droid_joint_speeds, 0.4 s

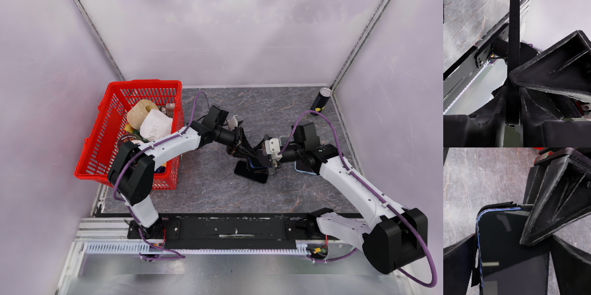R joints 19 66 46 -28 -59 -61, 214 -87 184, 3 93 -37, 96 8 28, 79. L joints -39 102 73 -16 50 -63, 235 -75 189, -12 -88 -45, 13 -46 88, 10. Camera -109 17 851, 49 3 -87, 1 -100 -3

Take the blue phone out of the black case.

[0.00, 0.00, 0.00, 0.02, 0.01, 0.03, 0.22, 0.00, 0.00, 0.00, 0.00, 0.00, 0.00, 1.00]
